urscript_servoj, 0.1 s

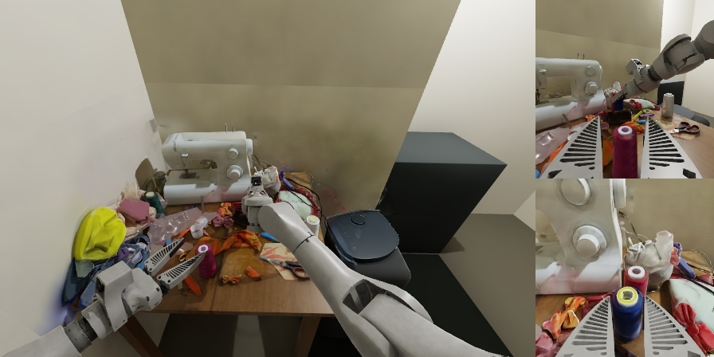R joints -24 6 -36 -76 32 -38 -40, 727 68 87, 82 9 -56, 11 -99 0, 50. L joints 88 5 -27 -114 -15 -6 -56, 427 233 150, 83 -55 -11, -55 -83 0, 73. Base. Camera 50 23 661, 82 -1 -57, 0 -100 2
servoj([-0.4119, 0.1082, -0.6219, -1.3191, 0.5593, -0.6702, -0.6955]) # right
rq_move(148) # right
servoj([1.5438, 0.0838, -0.4750, -1.9962, -0.2629, -0.0988, -0.9689]) # left
rq_move(101) # left
set_base([0.000, 0.000, 0.0000])

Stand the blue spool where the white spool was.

rq_move(158) # right
rq_move(100) # left
set_base([0.000, 0.000, 0.0001])
